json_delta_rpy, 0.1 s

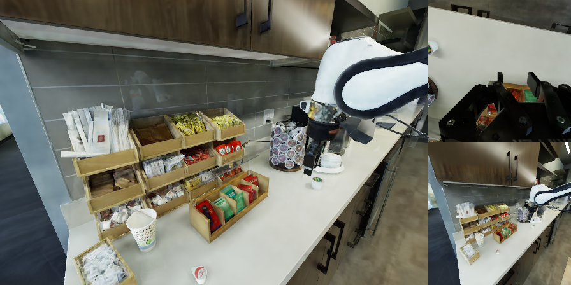R 475 -51 238, 15 -11 -98, -22 97 -14, 44. Camera 242 452 493, 80 -50 -32, -54 -84 -4

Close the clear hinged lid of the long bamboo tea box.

{"arm": {"position": {"x": 21.4, "y": 16.2, "z": 1.3}, "rotation": {"roll": 0.8, "pitch": -0.7, "yaw": 0.0}}}
